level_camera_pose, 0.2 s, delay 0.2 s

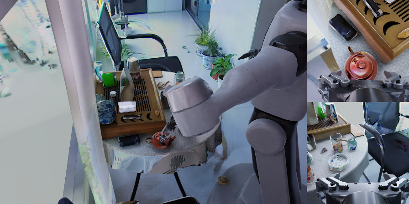R 437 717 1272, -76 59 27, 34 1 94, 101. L 43 814 830, -32 93 19, 49 -1 87, 100. Camera 867, 0 61 80, 100 1 0
R609679568424559527534501594101 L511703457468593519549499587100

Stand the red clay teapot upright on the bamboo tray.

L509709458467593518549500587101
